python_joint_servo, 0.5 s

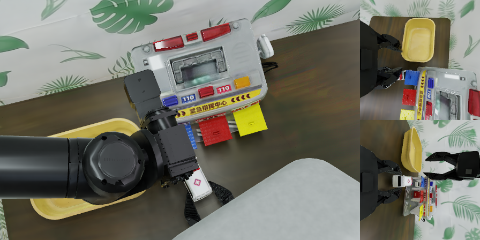R joints 13 -29 77 -95 -2 -22 -66, 193 0 53, 95 17 -26, 18 -98 0, 44. L joints -92 33 -118 -134 162 -19 79, 254 77 134, 2 14 -99, 5 -99 -14, 55. Camera 165 51 1013, 18 -6 -98, -29 -96 0
right.servo_j([0.232, -0.499, 1.336, -1.655, -0.036, -0.383, -1.150])
right.gripper.move(0.044)
left.servo_j([-1.607, 0.578, -2.061, -2.332, 2.832, -0.331, 1.371])
left.gripper.move(0.055)

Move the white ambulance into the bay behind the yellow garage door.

right.servo_j([0.279, -0.590, 1.242, -1.686, -0.068, -0.470, -1.162])
right.gripper.move(0.030)
left.servo_j([-1.721, 0.566, -2.091, -2.277, 2.908, -0.200, 1.403])
left.gripper.move(0.056)
